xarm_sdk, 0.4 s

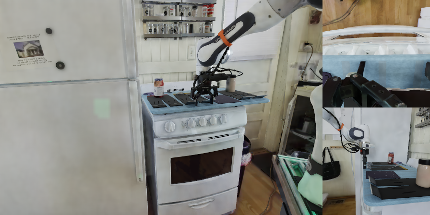R 275 459 51, 1 -1 -100, -56 83 -2, 88. Camera -641 331 311, 88 37 -28, 38 -92 -4
arm.set_servo_cartesian([274.9, 458.8, 51.5, -178.9, 0.1, -146.2])
arm.set_gripper_position(850)

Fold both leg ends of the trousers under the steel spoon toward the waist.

arm.set_servo_cartesian([285.5, 470.1, 56.1, -180.1, -0.4, -146.5])
arm.set_gripper_position(849)
